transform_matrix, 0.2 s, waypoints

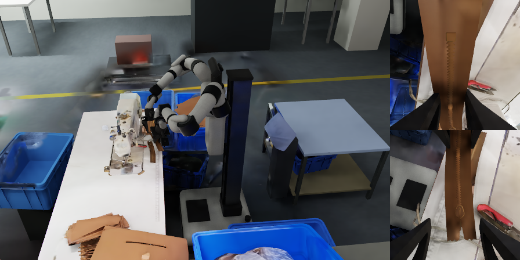R 394 -63 84, -9 59 -81, 95 29 10, 53. L 370 40 80, 28 -18 -94, 93 28 22, 25. Base. Camera 322 1642 1245, -9 -82 -56, -99 11 0
right matrix: -0.292 0.952 -0.087 0.394 0.758 0.286 0.586 -0.063 0.583 0.105 -0.806 0.084; gripper: 0.053
left matrix: -0.230 0.934 0.275 0.370 0.941 0.285 -0.181 0.040 -0.247 0.218 -0.944 0.080; gripper: 0.025
base: 0.000 0.000 0.000

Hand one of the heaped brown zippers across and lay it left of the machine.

right matrix: -0.290 0.953 -0.088 0.391 0.759 0.285 0.586 -0.084 0.583 0.103 -0.806 0.088; gripper: 0.054
left matrix: -0.315 0.916 0.249 0.363 0.912 0.365 -0.188 0.067 -0.263 0.168 -0.950 0.077; gripper: 0.015
base: 0.000 0.000 -0.001
